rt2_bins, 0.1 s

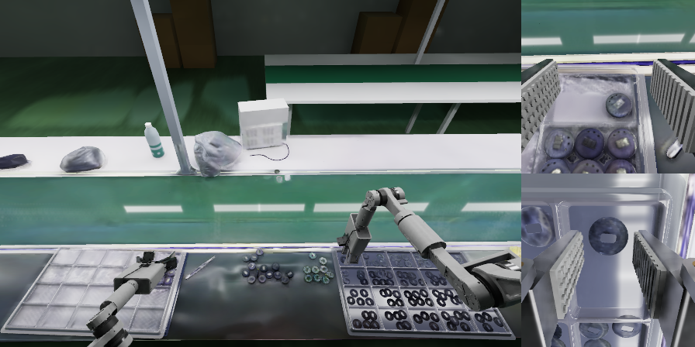R 529 -309 26, 0 0 -100, 100 -1 0, 33. L 490 340 99, 79 -2 -61, -2 -100 0, 59. Base. Camera 59 1 875, 74 1 -68, 1 -100 0

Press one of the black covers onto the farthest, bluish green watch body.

0 128 128 127 128 128 128 146 128 128 128 128 128 128 60 128 128 128
